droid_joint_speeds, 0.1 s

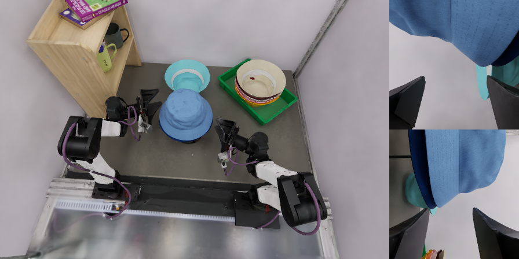R joints 15 67 9 57 -52 -92, 267 -116 194, 38 92 -1, -2 1 100, 60. L joints -2 97 33 67 70 88, 378 149 203, 33 -95 1, 2 -1 -100, 86. Camera -164 -47 958, 47 3 -88, 7 -100 0

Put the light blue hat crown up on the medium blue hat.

[-0.30, -0.84, 0.24, -1.33, 0.05, 0.28, 0.30, 0.01, -0.59, 0.18, -0.43, -0.20, -0.61, 0.00]
